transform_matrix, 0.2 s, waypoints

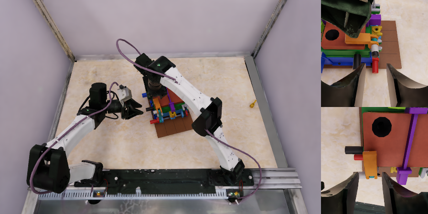R 334 25 178, 33 9 -94, 26 -97 0, 35. L 270 96 180, 22 -94 -25, -97 -24 6, 32. Camera -159 -17 945, 49 3 -87, 0 -100 -3
right matrix: 0.908 0.260 0.328 0.334 0.245 -0.966 0.088 0.025 0.340 0.001 -0.941 0.178; gripper: 0.035
left matrix: 0.113 -0.969 0.221 0.270 -0.229 -0.241 -0.943 0.096 0.967 0.056 -0.249 0.180; gripper: 0.032

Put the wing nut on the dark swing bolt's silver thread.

right matrix: 0.907 0.266 0.327 0.339 0.247 -0.964 0.097 0.010 0.341 -0.007 -0.940 0.183; gripper: 0.065
left matrix: 0.121 -0.969 0.215 0.270 -0.239 -0.238 -0.941 0.096 0.964 0.062 -0.260 0.180; gripper: 0.033
